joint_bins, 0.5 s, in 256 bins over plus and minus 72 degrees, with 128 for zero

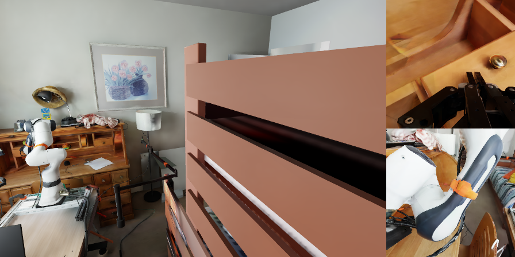R joints 20 39 9 -104 -28 190 59, 685 433 203, 58 46 -67, -8 85 52, 7. Camera -1668 -699 1016, 92 -27 -28, -28 -96 0

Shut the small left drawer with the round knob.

127 129 129 130 128 126 127 20
